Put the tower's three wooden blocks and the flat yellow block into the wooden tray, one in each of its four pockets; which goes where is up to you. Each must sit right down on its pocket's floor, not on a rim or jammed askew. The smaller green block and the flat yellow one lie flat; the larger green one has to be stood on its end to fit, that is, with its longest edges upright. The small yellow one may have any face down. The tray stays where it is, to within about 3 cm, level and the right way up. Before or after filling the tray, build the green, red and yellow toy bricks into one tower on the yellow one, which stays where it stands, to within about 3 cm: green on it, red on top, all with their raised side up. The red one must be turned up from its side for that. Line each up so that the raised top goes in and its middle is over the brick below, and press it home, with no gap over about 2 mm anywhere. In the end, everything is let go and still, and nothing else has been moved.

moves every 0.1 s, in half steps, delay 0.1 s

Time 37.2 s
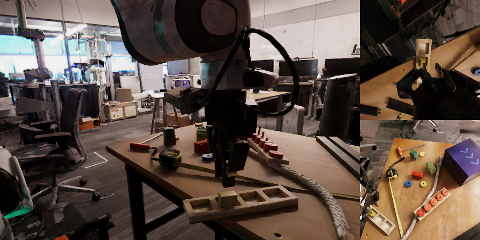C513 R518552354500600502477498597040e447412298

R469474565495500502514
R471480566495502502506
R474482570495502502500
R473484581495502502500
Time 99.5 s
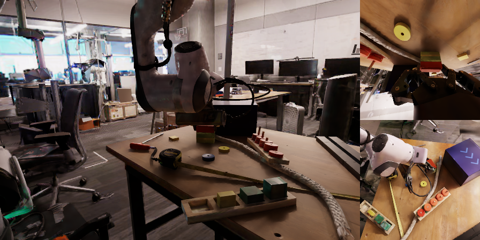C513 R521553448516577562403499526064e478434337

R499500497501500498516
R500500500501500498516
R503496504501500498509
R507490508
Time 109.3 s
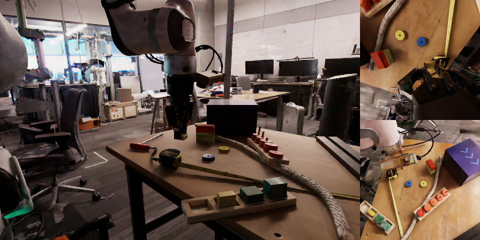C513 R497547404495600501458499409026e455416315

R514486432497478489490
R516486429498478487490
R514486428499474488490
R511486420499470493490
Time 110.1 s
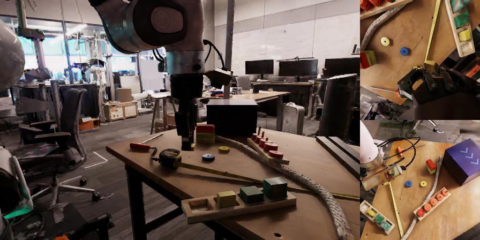C513 R503546379501600500478500403026e428414316

R494494447499476502490
R494494444499474502490
R491494441501472503490
R492496430500470504490
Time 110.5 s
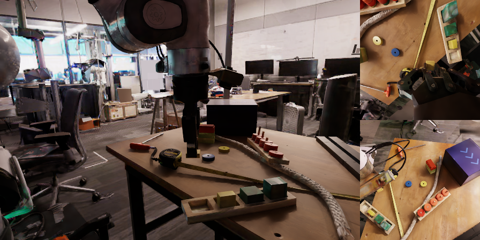C513 R505547368502600500489500401026e423414313

R490496447500476504490
R489496444500476504490e484498466
R488494441500472504490e488498459
R493496428499468506490
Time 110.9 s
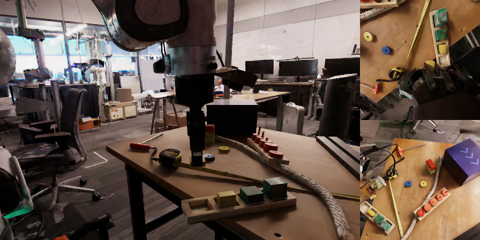C513 R506546357502600501499501400026e420414309

R494498444497474505490
R494512452498476504490
R493524462496476503490
R495532468496476503490
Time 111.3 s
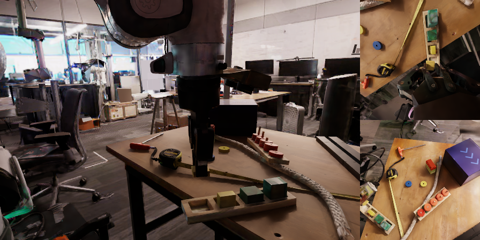C513 R507547346501600501509501400026e420413302

R495536475496478503490
R499534481497482505490
R502526492497486505490
R503524499498488504490
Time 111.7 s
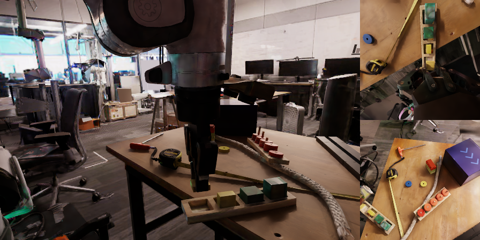C513 R506551342501600502516501401026e425413296

R504522505496490503490
R503524506496492503490
R503526506495492502490e552496501
R504526505495492502490e556496498
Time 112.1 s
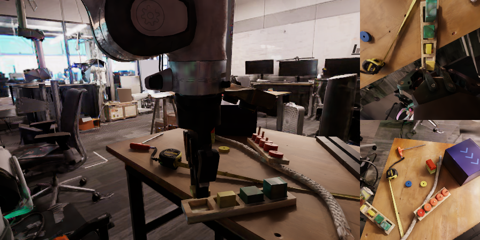C513 R506554342501600502519502402026e429412294

R504526505495494502490
R504520505496496503490
R504514505495498502490
R505510503495498502490
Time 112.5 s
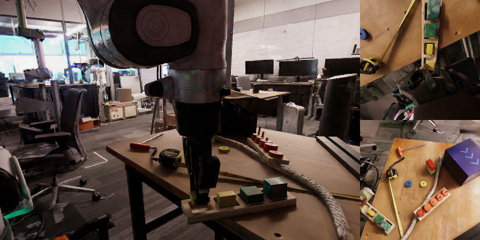C513 R505556342500600502520502402026e433412293

R507506504495498502490
R507504504
R507504504
R507504504
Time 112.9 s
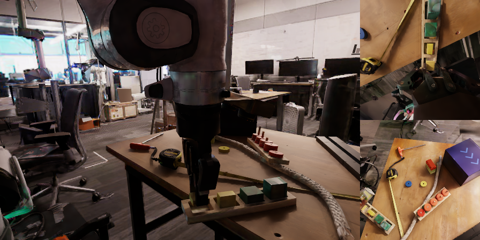C513 R505557341500600502521501402026e434412294

R507502504
R505502503
R503500504
hold
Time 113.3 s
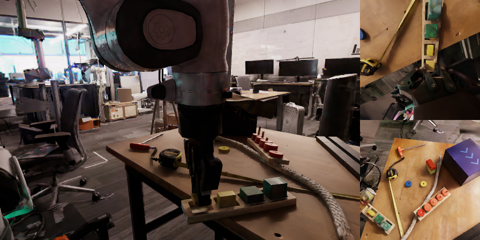C513 R507557342500600500521500402026e436412295

hold
R496498500
R496498498
R496498498
R496498498
R496498498
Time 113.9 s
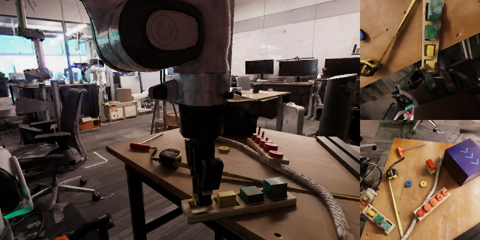C513 R507558342500600500521500402026e437412295

R498496499
hold
hold
hold
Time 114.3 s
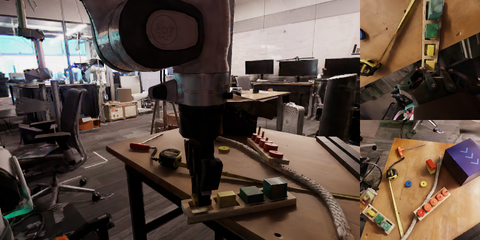C513 R506558342500600500521500402026e436412295

hold
hold
hold
hold
hold
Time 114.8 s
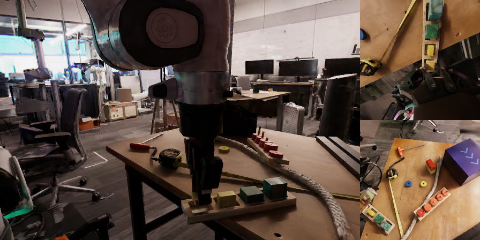C513 R506557342500600500521500402026e436412295

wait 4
R496508500
R496514500
R495520502
R496524503
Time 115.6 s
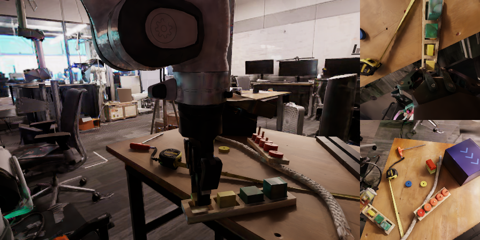C513 R506557342499600500521500402026e436412295

R500522504e533500497
R503518506e531500496
R505514507
R507514508
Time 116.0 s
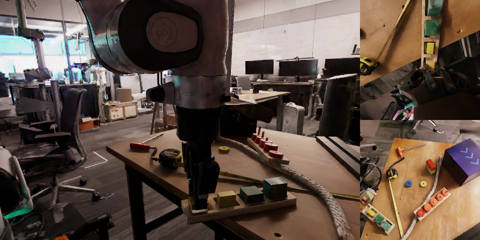C513 R505559341498600499521499402026e438412294

R508516507
R508516507
R506514506
R505512503
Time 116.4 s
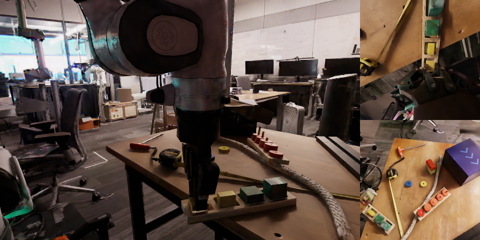C513 R505560342499600499521500402026e439412294

R505508503
R505506503
R504504502
hold
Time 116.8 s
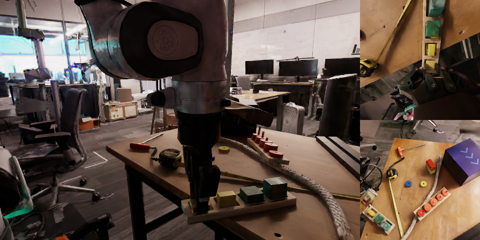C513 R506561342500600500521500402026e440412295

hold
hold
R500500500500498500514
R500500500500498500513
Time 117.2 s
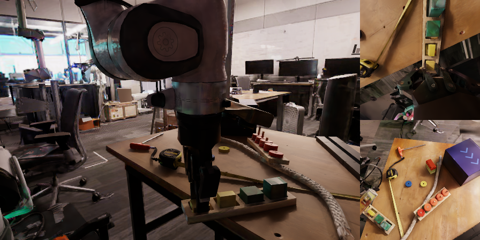C513 R506561342500600500521500402026e441412295

R500500500500498500513
R500500500500500500506
hold
hold
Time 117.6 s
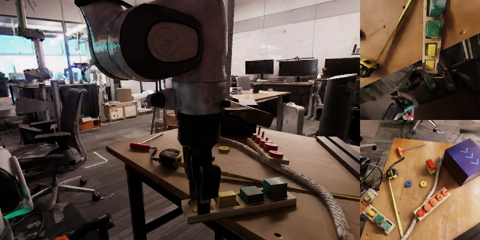C513 R506561342500600500522500402039e439412294

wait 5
R500474500
R500450500
R500408500
R497372496e397520383
R496356495e392528371
R492356493
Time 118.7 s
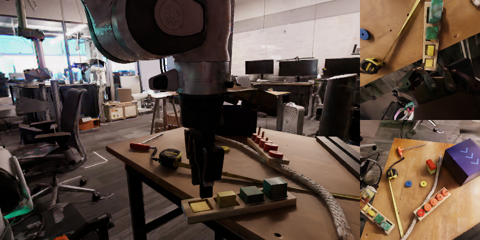C513 R508549343500600499522499402039e432413287

R485398494
R482438495
R482472495
R483490493
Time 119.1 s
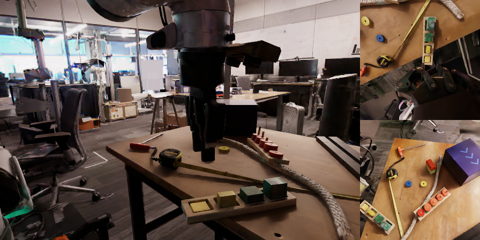C513 R508536343502600501522501402039e424416277

R485496494
R486496492
R489494494
R495492497
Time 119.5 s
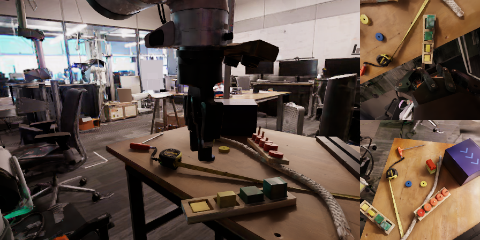C513 R506537342500600500522500402039e423416276

R498494499
R500494500
hold
hold
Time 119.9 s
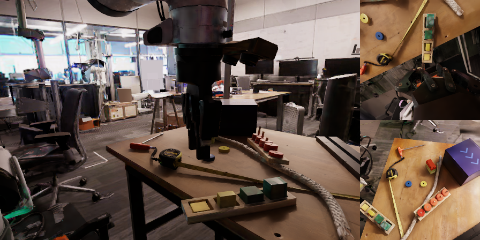C513 R506536342500600500521500402039e422417275

hold
hold
hold
hold
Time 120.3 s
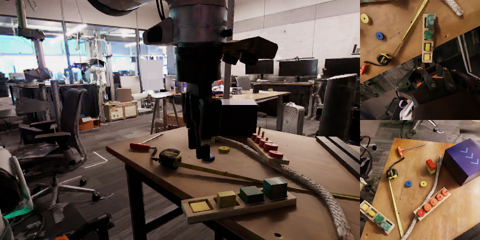C513 R506535342500600500521500402039e422417274

hold
hold
hold
hold
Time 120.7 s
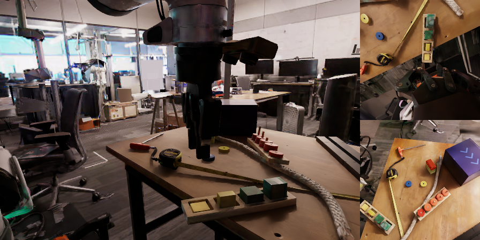C513 R506535342500600500521500402039e422417274

hold
hold
hold
hold
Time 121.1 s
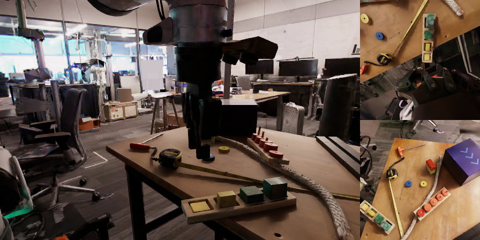C513 R506535342500600500521500402039e422417274

done
